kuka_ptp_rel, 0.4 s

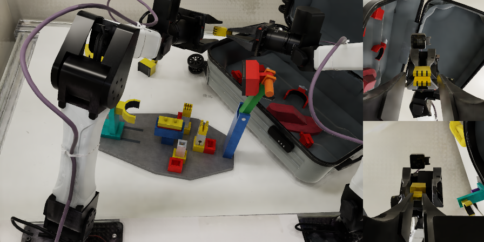R joints 10 112 71 26 -44 100, 476 -71 213, 56 81 -19, -38 5 -92, 12. L joints -24 114 79 16 25 -99, 475 -20 215, 62 -73 -28, 40 -2 92, 44. Camera -252 190 710, 63 -15 -76, -8 -99 13

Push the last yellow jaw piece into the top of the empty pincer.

R: PTP_REL {A1 -0.03, A2 0.05, A3 -0.14, A4 -0.21, A5 -0.01, A6 0.01}
R: GRIP(0.0)
L: PTP_REL {A1 -0.01, A2 -0.04, A3 -0.10, A4 0.13, A5 -0.07, A6 0.03}
L: GRIP(0.0)
